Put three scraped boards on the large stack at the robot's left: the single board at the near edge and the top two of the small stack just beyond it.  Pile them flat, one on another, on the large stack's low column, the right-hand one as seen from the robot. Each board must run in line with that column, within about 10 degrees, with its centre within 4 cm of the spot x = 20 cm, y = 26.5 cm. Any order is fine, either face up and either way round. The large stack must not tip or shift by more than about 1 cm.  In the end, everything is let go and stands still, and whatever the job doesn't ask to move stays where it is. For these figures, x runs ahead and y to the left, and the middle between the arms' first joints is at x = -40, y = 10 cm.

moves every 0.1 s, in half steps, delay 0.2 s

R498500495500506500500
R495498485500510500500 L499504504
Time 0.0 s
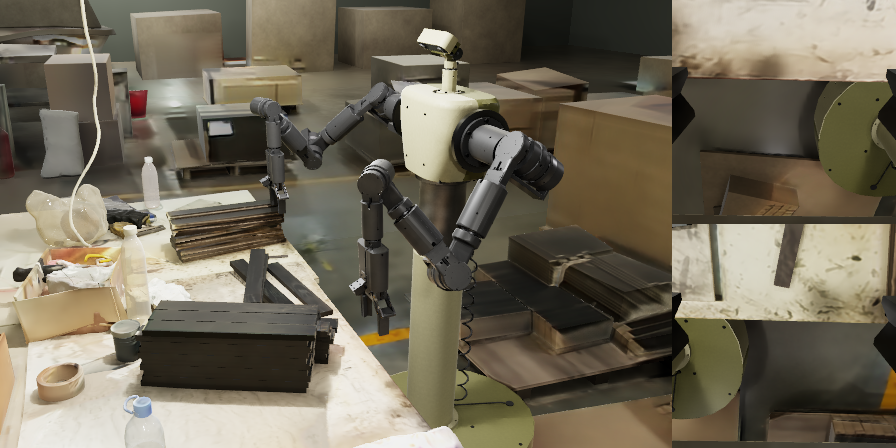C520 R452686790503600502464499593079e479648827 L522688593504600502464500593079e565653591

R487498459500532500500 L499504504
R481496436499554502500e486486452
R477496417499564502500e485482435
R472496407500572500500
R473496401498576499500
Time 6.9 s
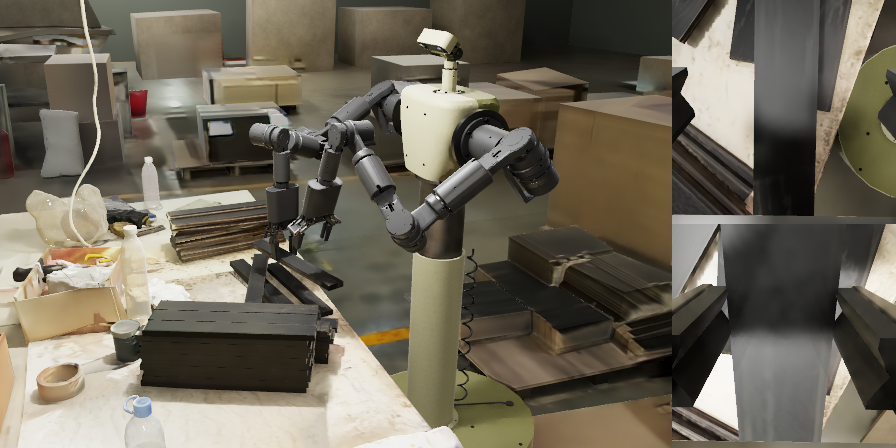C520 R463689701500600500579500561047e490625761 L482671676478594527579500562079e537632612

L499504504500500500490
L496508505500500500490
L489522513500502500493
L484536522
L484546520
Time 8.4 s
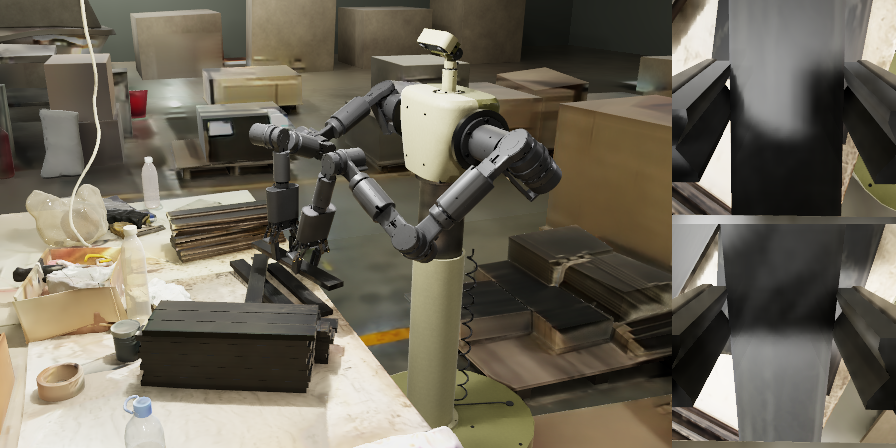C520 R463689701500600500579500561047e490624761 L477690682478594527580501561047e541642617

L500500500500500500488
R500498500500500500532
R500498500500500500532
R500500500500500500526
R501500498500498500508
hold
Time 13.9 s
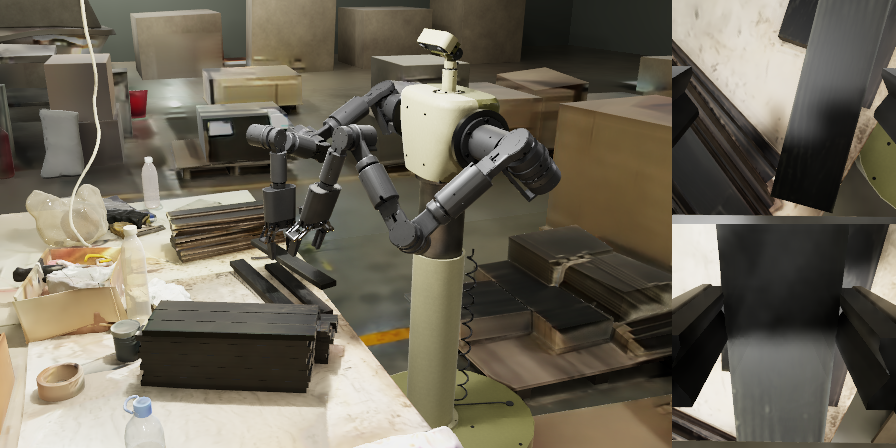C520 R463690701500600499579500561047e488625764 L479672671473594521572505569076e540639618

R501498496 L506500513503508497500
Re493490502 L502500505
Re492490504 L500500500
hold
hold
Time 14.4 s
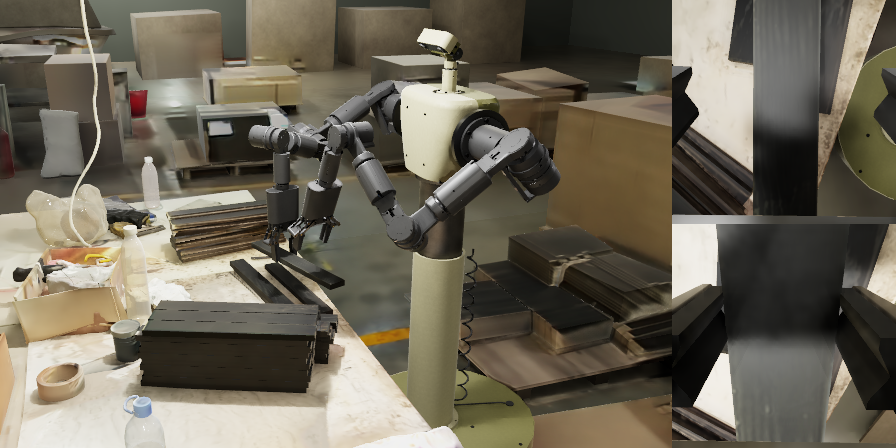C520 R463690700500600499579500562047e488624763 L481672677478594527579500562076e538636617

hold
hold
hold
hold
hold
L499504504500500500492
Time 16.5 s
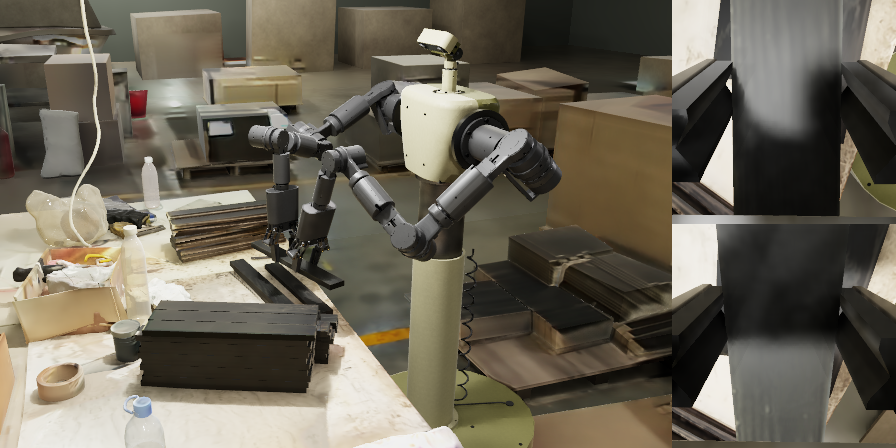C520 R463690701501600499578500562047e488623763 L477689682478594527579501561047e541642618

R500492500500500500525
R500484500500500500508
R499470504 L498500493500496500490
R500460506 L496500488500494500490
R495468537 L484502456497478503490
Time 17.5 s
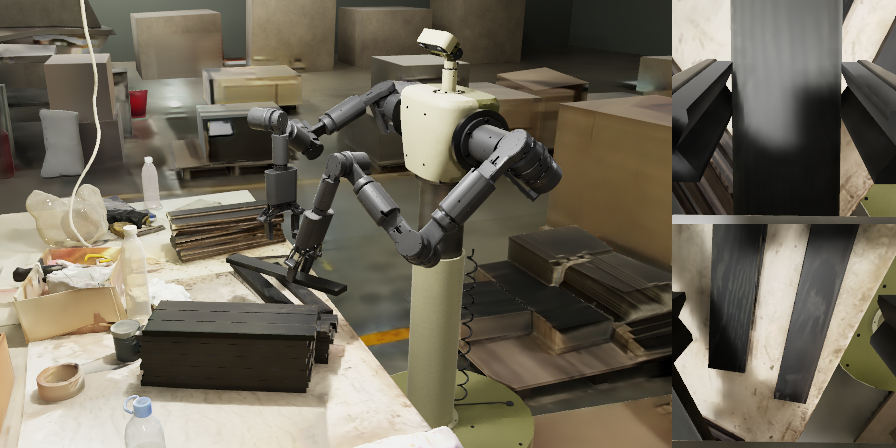C520 R460681720500600499578501562077e479627779 L471690661467594511549507587047e544645613

R479502628 L472502409490452503490
R480502629 L477500423493462502490
R482502625 L486500457497478501490
R479500620 L495500483497490501490
R485500588 L498500493
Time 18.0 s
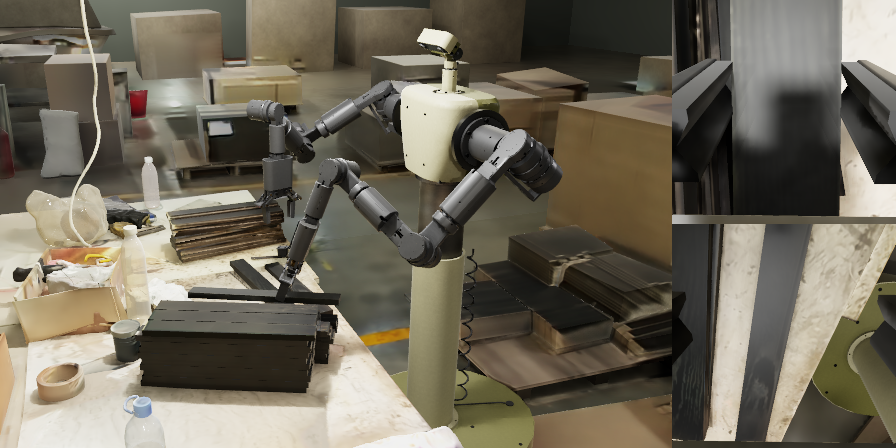C520 R455681751499600499579501562077e473636804 L465691640465593492513513598047e545645612

R491500560
R496500528
R497502508e494486521
Re495486515
hold
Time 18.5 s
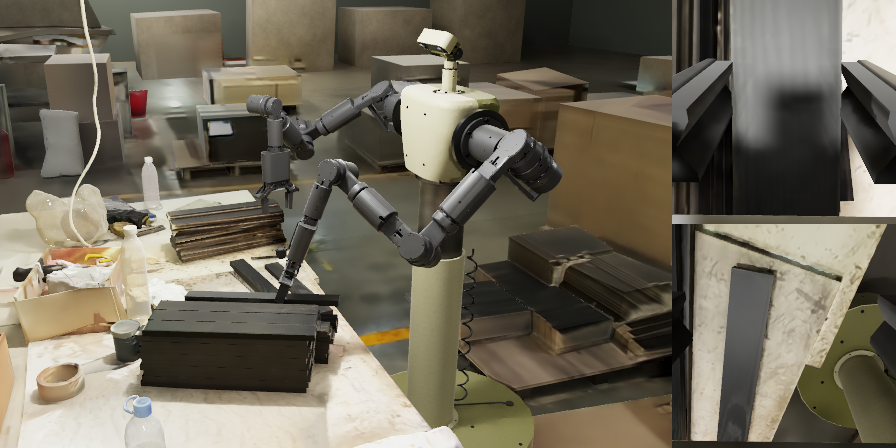C520 R453681769500600500579500561077e473638820 L464691637465593490509514599047e545645612

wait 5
L501500498
L499502496
L497512490503502499490
L498520487
L500524487
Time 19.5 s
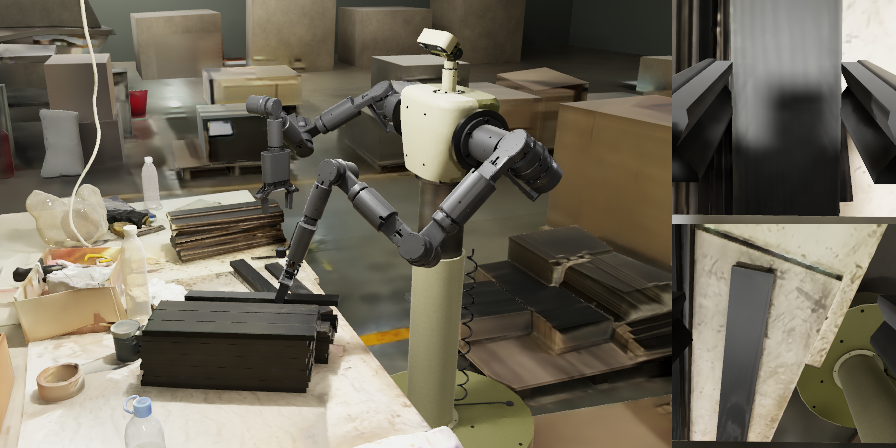C520 R453681769500600500579500562077e472636822 L464691638464593490510514599047e545646612

L500526494
L499524497
L500522500
L500512500500500500514
L501506498500500500510
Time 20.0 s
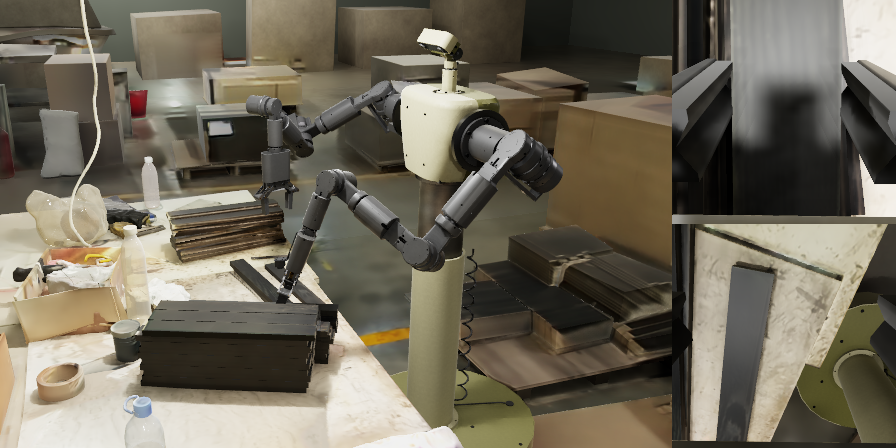C520 R452681769500600500579500562077e472636822 L463697636465593491510513599047e547648611

L500502500500502500508
hold
hold
hold
L500496500
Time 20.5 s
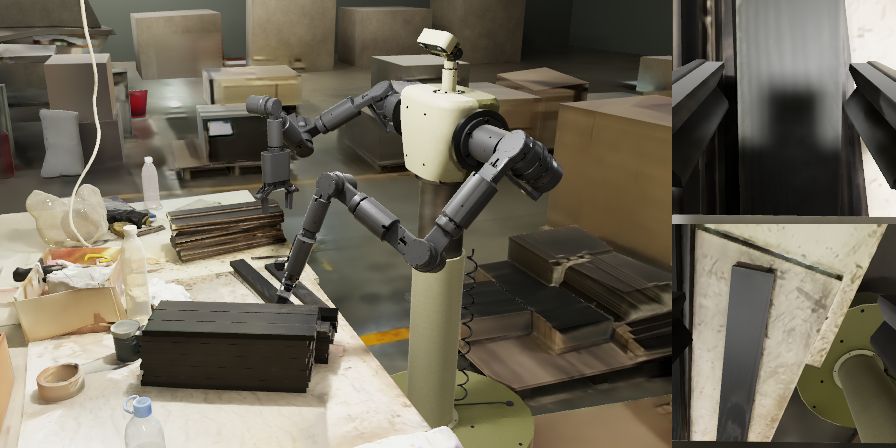C520 R452681769500600500579500562077e472636822 L463698636464593491510513599055e548648610

L500490500
L500468500
L500448500
L502442507500504500523
L505444517500506500523
L516464550500522500517
L525482582500540500505
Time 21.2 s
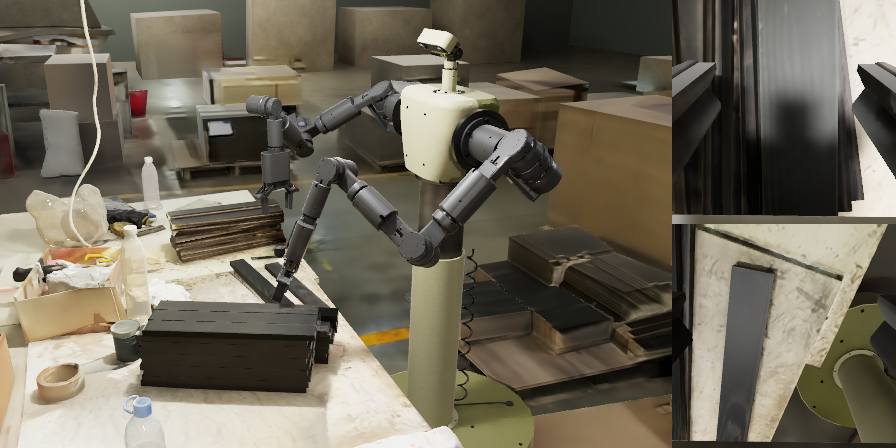C520 R452681769500600500579500562077e472636822 L463687636464593491512514598067e545644611

L536494605500550500500
L540498619500554500500
L540508623501556498500
L540516623503556497500
L541540621507556494500
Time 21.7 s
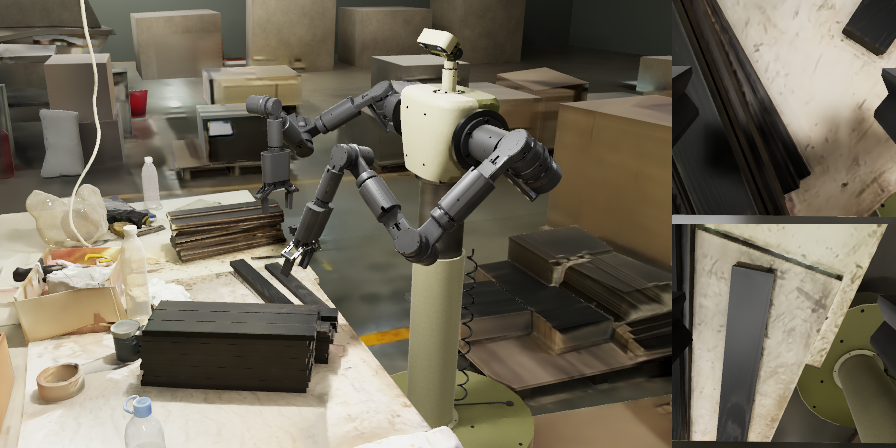C520 R452681769500600500579500562077e472636822 L472683661464593506551515585076e543644615

L541562620510554491500
L535570591510540489500e512528536
L525570567509530488500e512524536
L514548537505516491500
L506522513504504495500
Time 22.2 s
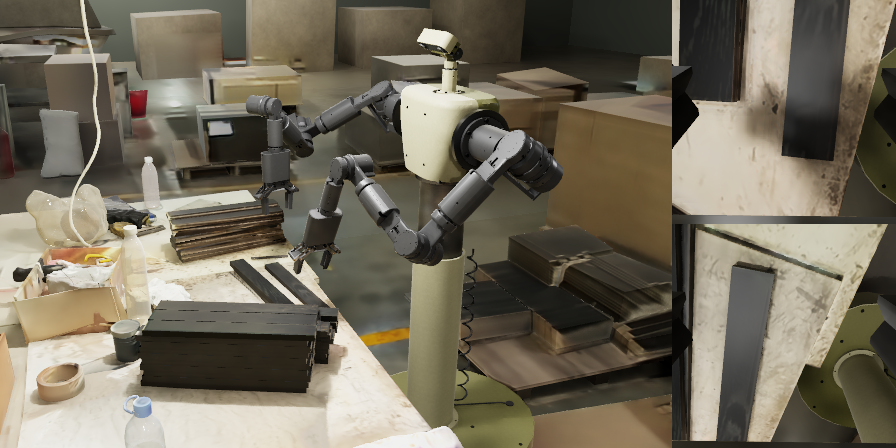C520 R452681769500600500579500562077e472636822 L482700691480594527587504549076e544648623

L501510503
hold
hold
hold
L497504508500500500492
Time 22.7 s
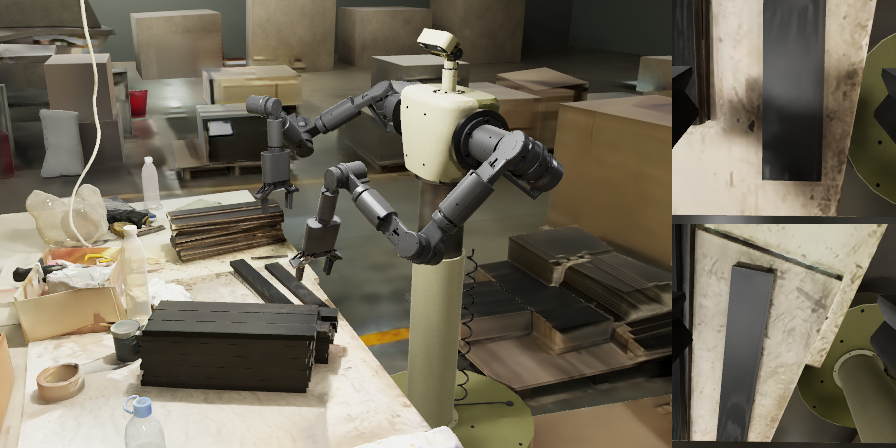C520 R452681769500600500579500562077e472636822 L483703693483594529588501548076e545649625

L495506513500500500492
L486522533500500500494
L476538553
L473548562
L472554564
L482554543
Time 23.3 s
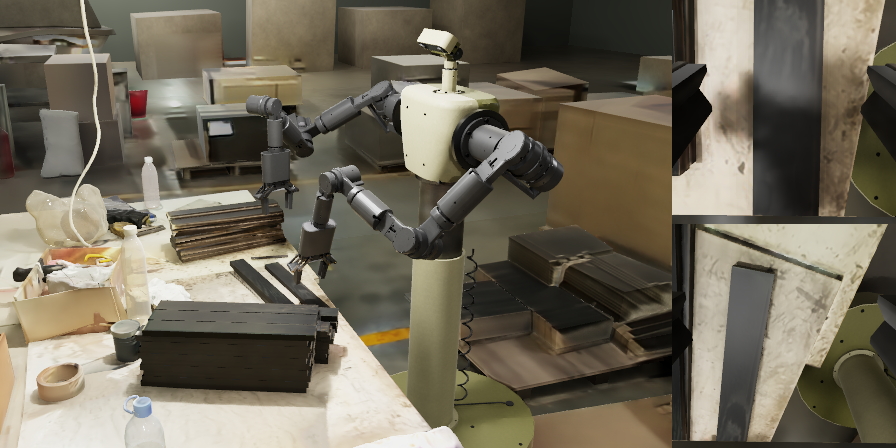C520 R452681769500600500579500562077e472636822 L478711704484594530588500548067e544649632

L491550524
L497540509e511510523
L499528502e511512517
L501514503500500500467
L500504500498500499467
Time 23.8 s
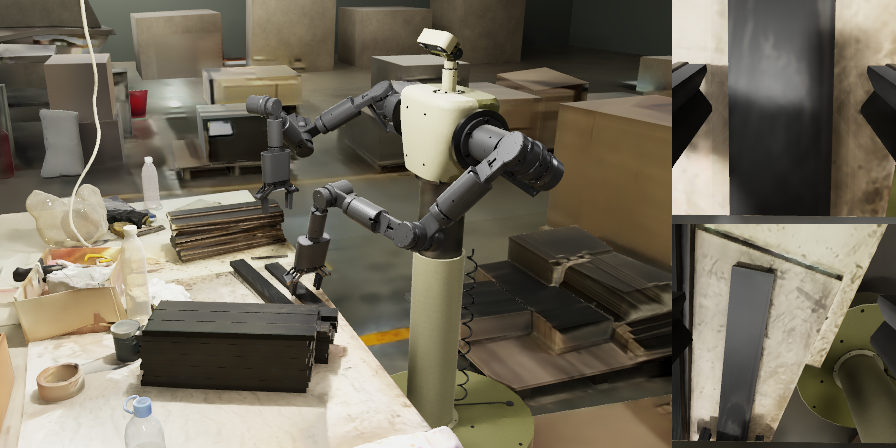C520 R452681769500600500579500562077e472636822 L476723710483594530588500547067e544649641

L500500500500500500477
L500500500500500500489
L500500500500500500488
L500500500500500500488
hold
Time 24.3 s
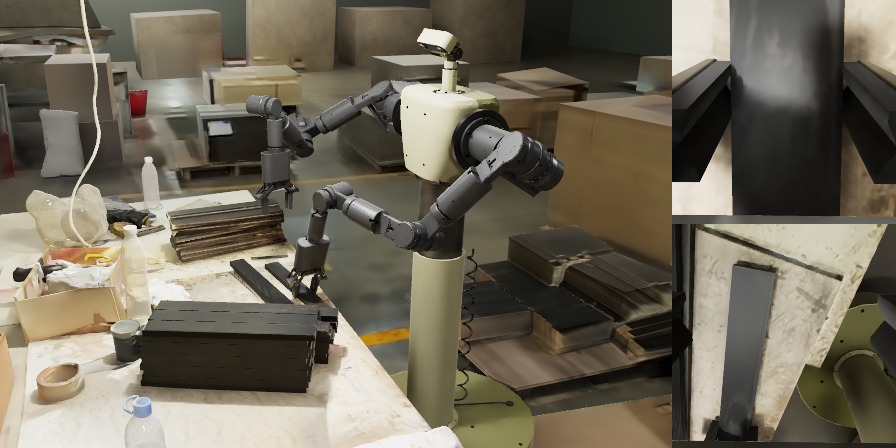C520 R452681769500600500579500562077e472636822 L476723710484594529588501547047e544649641

L500492500
L500486500
L500454500
L500424500
L498402495
L496390492500498500490
L492396463499486502490
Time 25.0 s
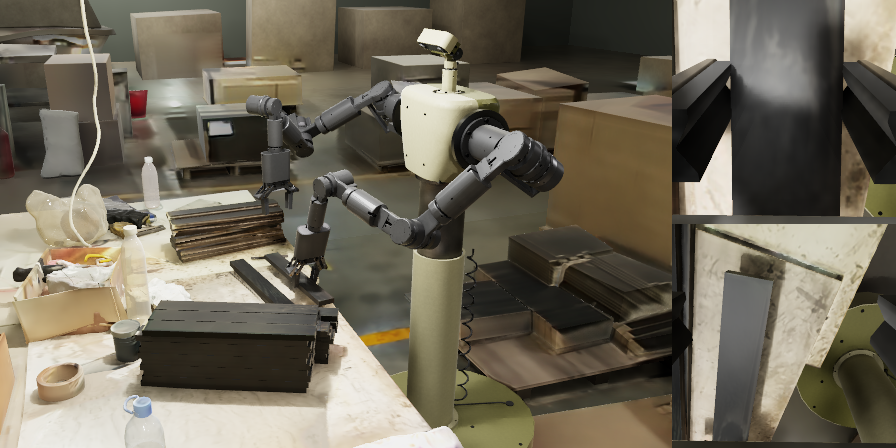C520 R452681769500600500579500562077e472636822 L476711709483594529588501547047e542646640

L487404436499476504490
L483438402497464503490
L477466381497456503490e505504429
L477488370497454503490e510508425
L480498369497452503490
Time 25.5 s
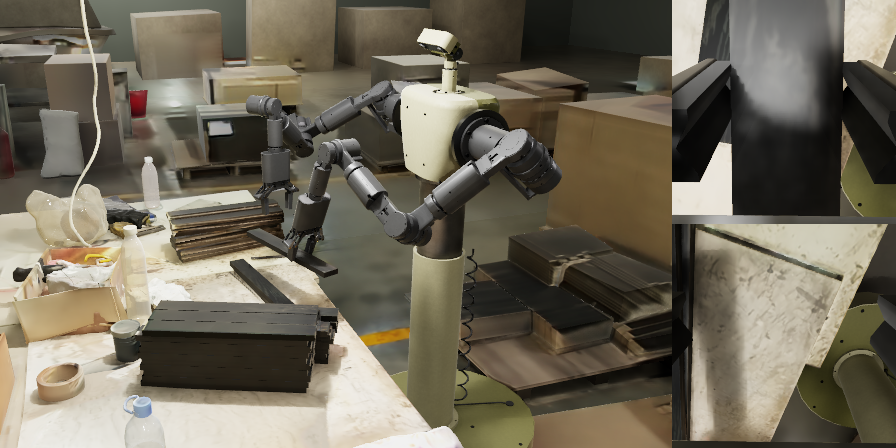C520 R452681769500600500579500562077e472636822 L473687690475594523572502570047e539641630

L479502371497452503490
L478500373497452501490
L478500373496452501490
L480500375495454502490
L485500401497464501490
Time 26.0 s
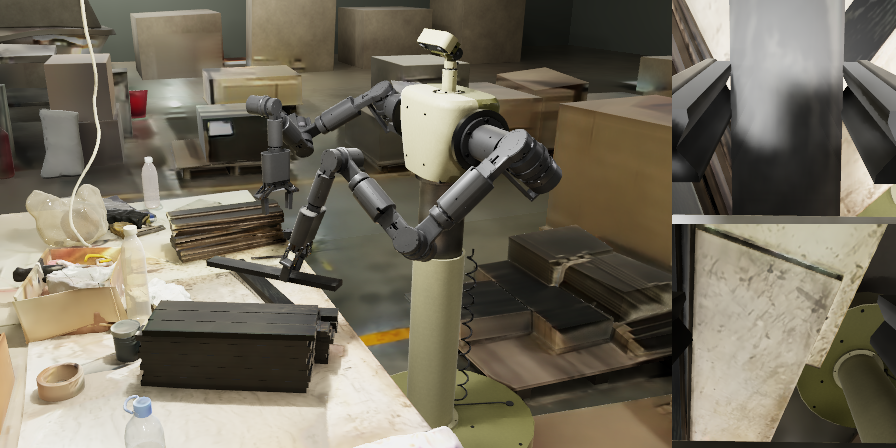C520 R452681769500600500579500562077e472636822 L467687659467594508537505593047e542643617

L487500425498472499490e503490469
L492500459498484499490e500488477
L498498489
L499500496
hold
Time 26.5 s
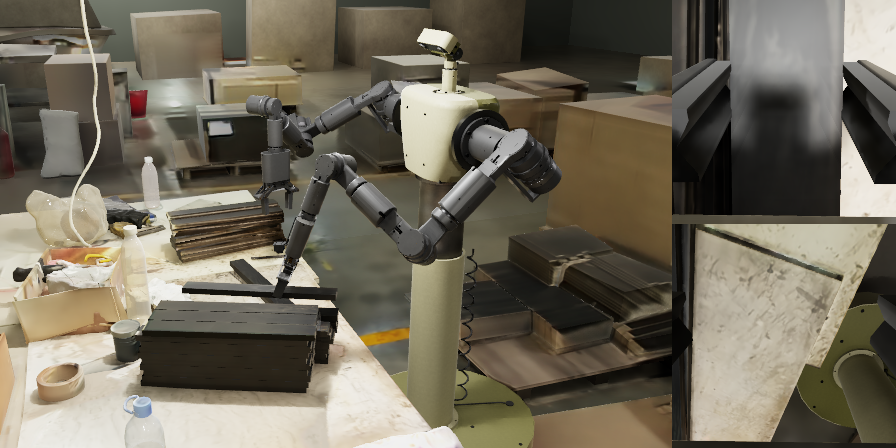C520 R452681769500600500579500562077e472636822 L463687638465594496510508599047e544642609

hold
hold
hold
hold
L501502498
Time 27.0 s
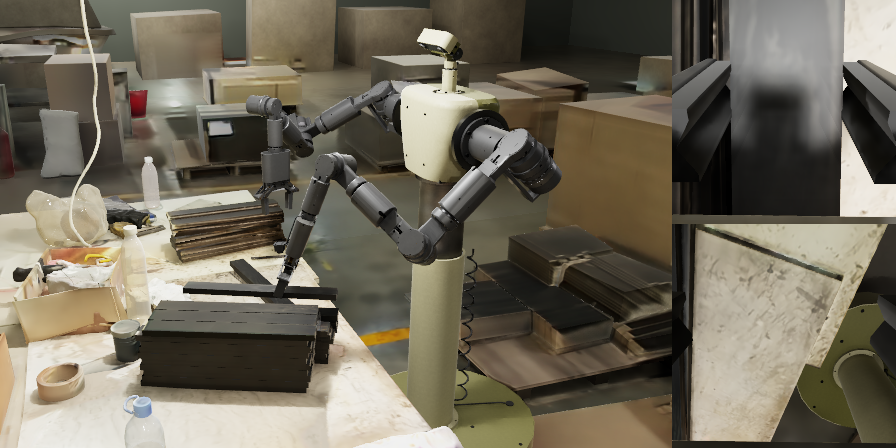C520 R452681769500600500579500562077e472636822 L464687639466594497511507599047e544643609

L499502496
L500510489
L501518485501500503490
L500524487
L501528492
L501524496
L500522500
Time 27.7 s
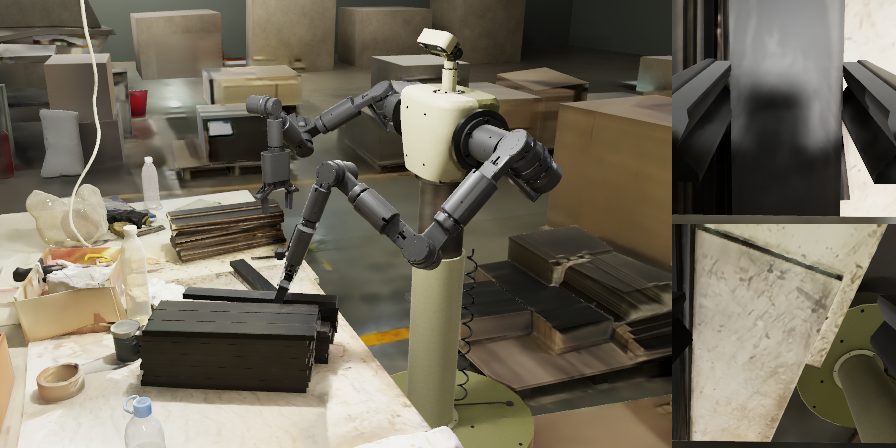C520 R452681769500600500579500562077e472636822 L464691636465594497511507599047e546645607

L500514500500500500514
L500506500500498500510
L498502499500498500508
hold
hold
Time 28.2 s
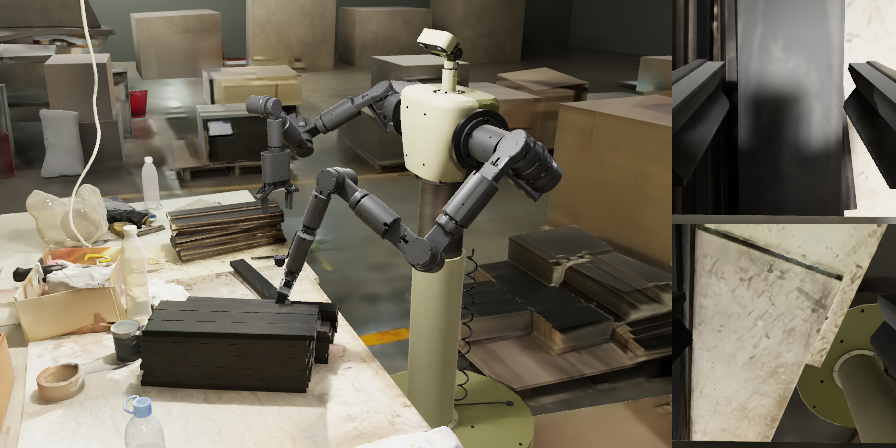C520 R452681769500600500579500562077e472636822 L463695635465593497510507599054e548646607

hold
L503492499
L500486500
L500458500
L500432500
L511422500500502500523
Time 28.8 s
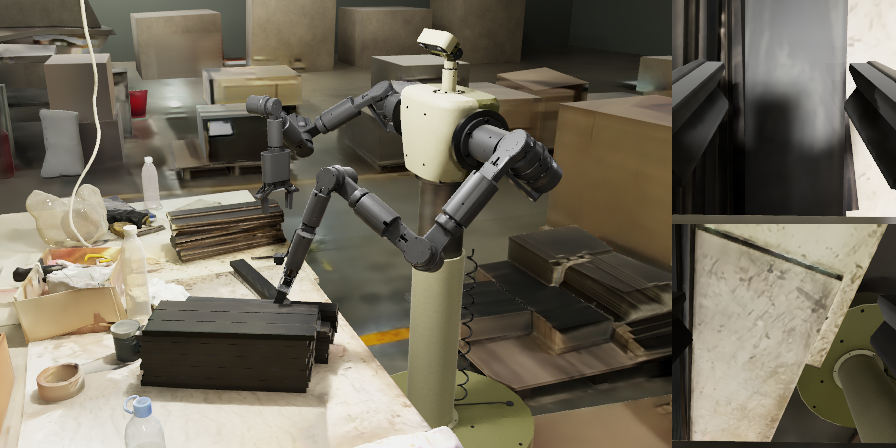C520 R452681769500600500579500562077e472636822 L463692635464593496510508599054e547645607

L526424499500502500523
L553450494500500500517
L576476491500500500505
L574494491
L564500494
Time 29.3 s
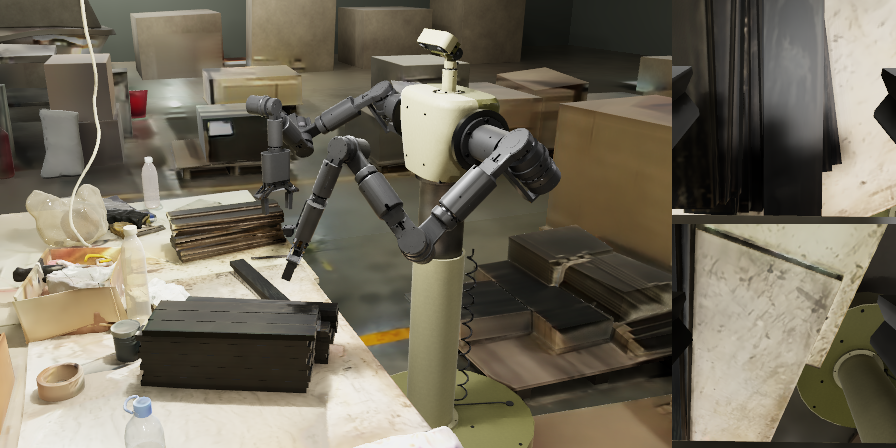C520 R452681769500600500579500562077e472636822 L474674634463593497510507599076e544641605

L538502495
L516502497
L506502500
hold
hold
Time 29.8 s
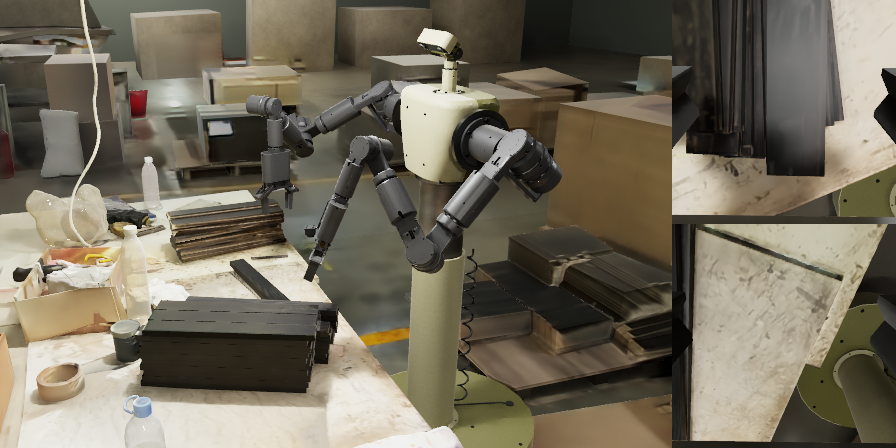C520 R452681769500600500579500562077e472636822 L483674633464593497510507599076e548645603

hold
hold
hold
hold
hold
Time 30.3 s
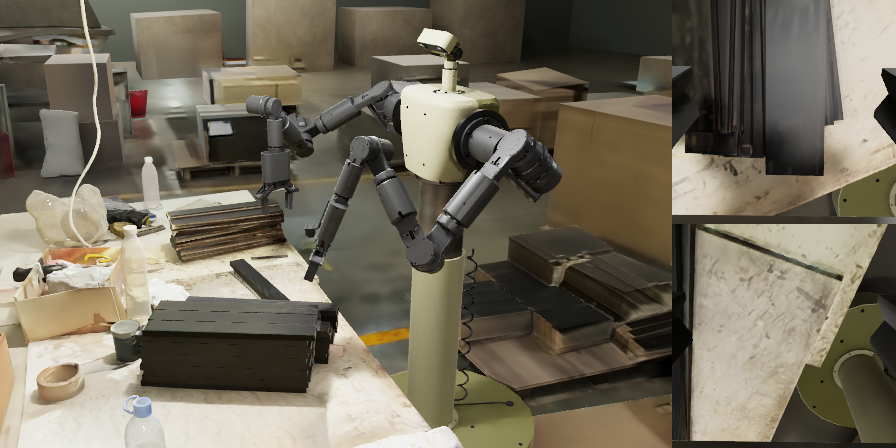C520 R452681769500600500579500562077e472636822 L483674633464593497510507599076e548645603

hold
hold
hold
hold
hold
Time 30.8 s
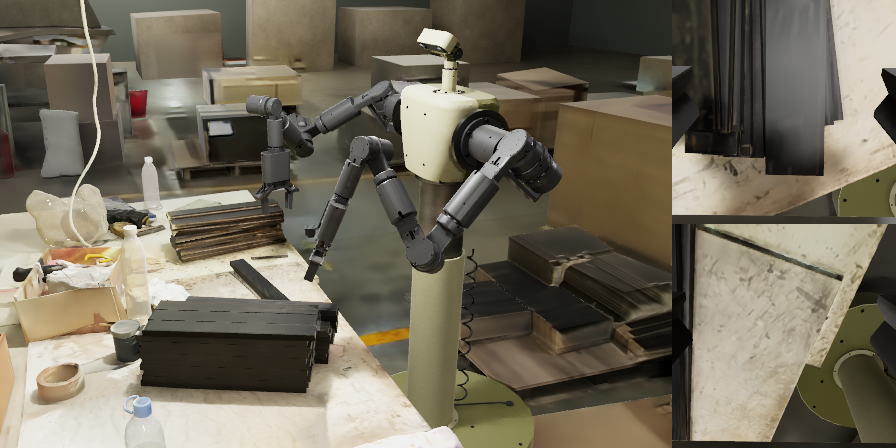C520 R452681769500600500579500562077e472636822 L483674633464593497510507599076e548645603

hold
hold
hold
hold
hold
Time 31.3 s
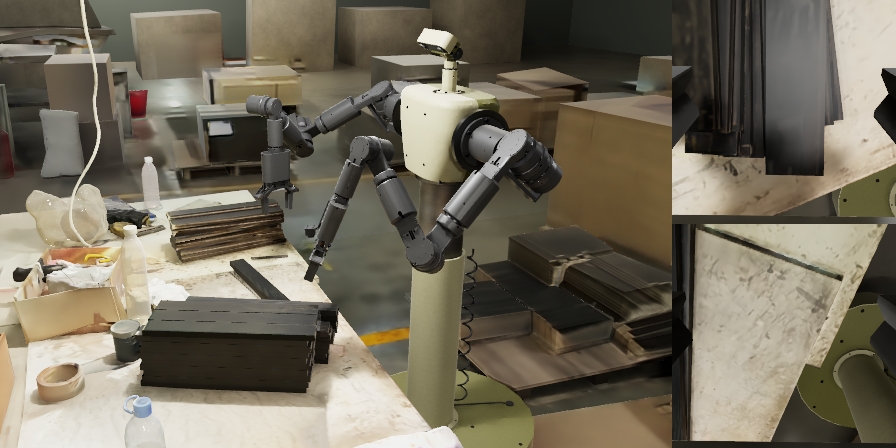C520 R452681769500600500579500562077e472636822 L483674633464593497510507599076e548645603

done
